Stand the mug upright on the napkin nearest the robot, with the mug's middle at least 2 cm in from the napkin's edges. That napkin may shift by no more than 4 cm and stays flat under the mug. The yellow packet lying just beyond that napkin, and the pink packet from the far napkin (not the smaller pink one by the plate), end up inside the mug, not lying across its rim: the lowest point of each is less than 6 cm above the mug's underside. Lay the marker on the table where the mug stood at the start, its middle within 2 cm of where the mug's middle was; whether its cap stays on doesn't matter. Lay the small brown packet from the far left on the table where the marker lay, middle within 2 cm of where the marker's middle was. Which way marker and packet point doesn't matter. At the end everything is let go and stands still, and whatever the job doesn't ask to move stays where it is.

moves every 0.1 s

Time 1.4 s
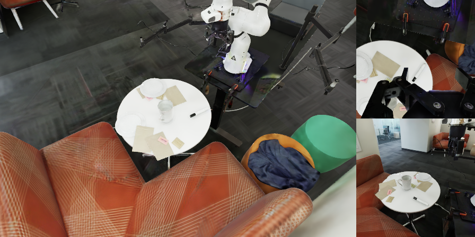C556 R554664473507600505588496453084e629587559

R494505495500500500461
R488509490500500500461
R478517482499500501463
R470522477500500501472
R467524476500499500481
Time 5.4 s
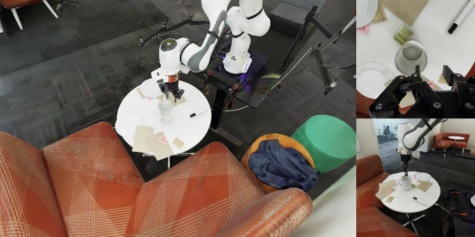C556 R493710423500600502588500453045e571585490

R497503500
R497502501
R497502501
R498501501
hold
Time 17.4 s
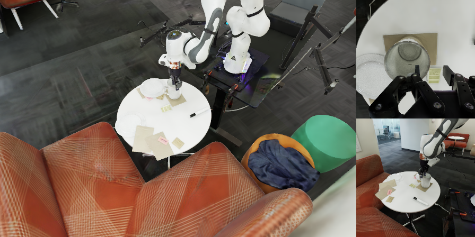C556 R498724461501600499540499408045e573580500

R488457490507502488500
R476468481508503486500
R469481476509503487500
R466506475509503486521
R467526476510503485521
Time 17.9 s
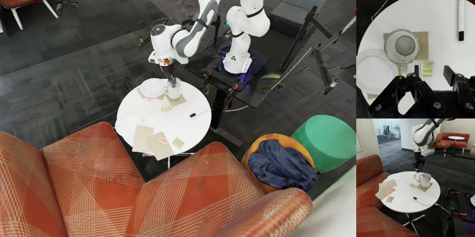C556 R492713454516599504539497408052e570582498

R468539477510502485518
R471547480510501484510
R474550481509501484500
R476549483509501484500
R478548484508500484500
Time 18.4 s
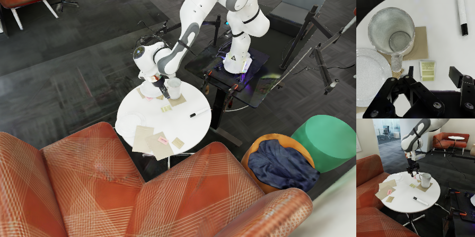C556 R485728448534593512536499407066e553599483

R480545485508500485500
R482540486507500487500
R484534488506500489500
R488522491505500492500
R491517493505500493500
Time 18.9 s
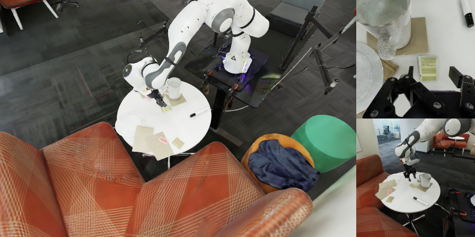C556 R480742444546587516536498407066e541618477

R493513494505500494500
R494512495505500494500
R496512495505501495500
R497512496505501495500
R498511497505501495500
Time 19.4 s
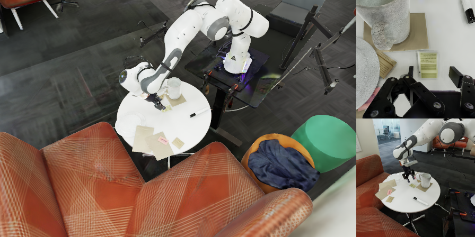C556 R478746442550585518537497407066e537628476

R498510497505501496500
R498510497505501496500
R499507498505502497500
R500505499505502498500
R502502500505502498500
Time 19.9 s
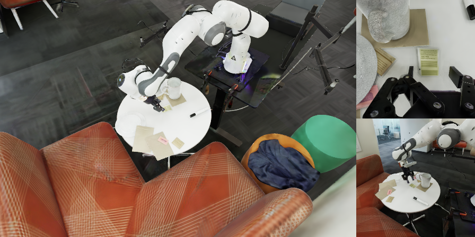C556 R477749442552583518537497407066e535634476

R503500500505502498500
R504499500505502498500
R504499500505502499500
R503501500504501499500
R502501501503501500500
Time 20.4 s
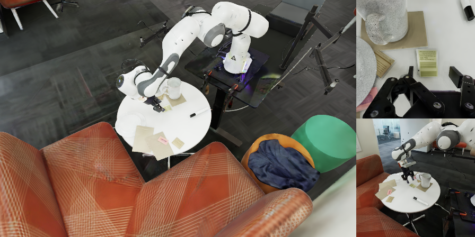C556 R477748441554582519536498407066e535636476

R501501501
hold
hold
R500499502
R500499502
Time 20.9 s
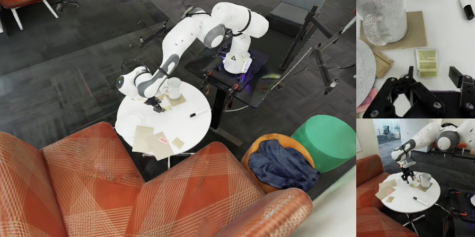C556 R478749441554582520535500406066e535636476

R500499502
R500499502
R500499502
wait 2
R503505502
R505510503
R505512503
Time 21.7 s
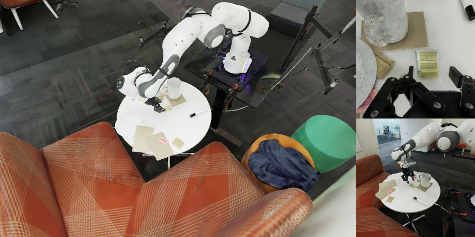C556 R478749442554581521536500407066e535637476

R505515502
R503516501
R502517500
R501517499
R500516499
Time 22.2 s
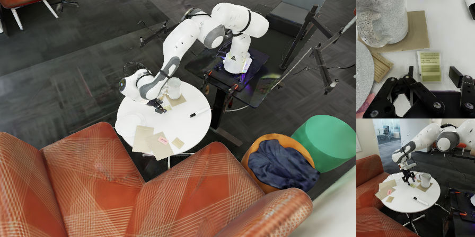C556 R480753442555581522536501407066e535637475

R499513499
R499512498
R498512498
R498510497
R498509497
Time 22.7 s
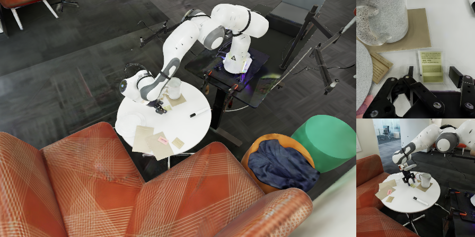C556 R480755443555581522536501407066e535638475

R498508497
R497507497
R499506497
R500504498
R501502498
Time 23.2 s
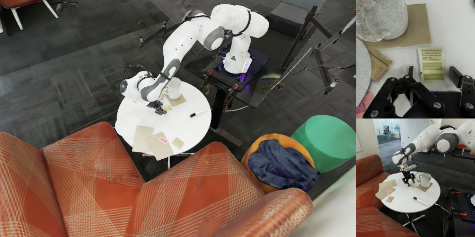C556 R479757443553582521536501407066e535639475

R501501498
R501500499499500499460
R501499499499500499460
R501499500499500499460
R501501502500500499460
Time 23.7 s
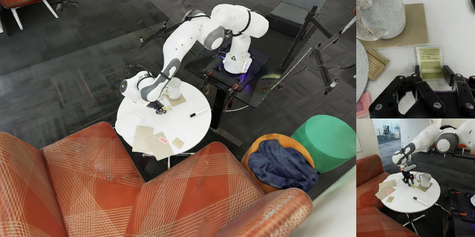C556 R479756441553582520536500407045e535639475

R501502504500500499460
R501502504500500499460
R501502504500500499460
R501502503500500499460
R501502503
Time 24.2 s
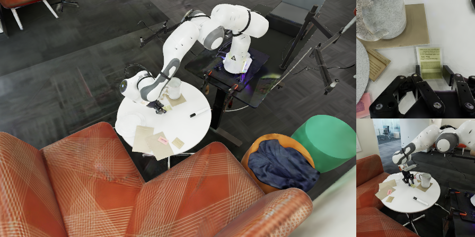C556 R479756442553582520535500406044e535639475

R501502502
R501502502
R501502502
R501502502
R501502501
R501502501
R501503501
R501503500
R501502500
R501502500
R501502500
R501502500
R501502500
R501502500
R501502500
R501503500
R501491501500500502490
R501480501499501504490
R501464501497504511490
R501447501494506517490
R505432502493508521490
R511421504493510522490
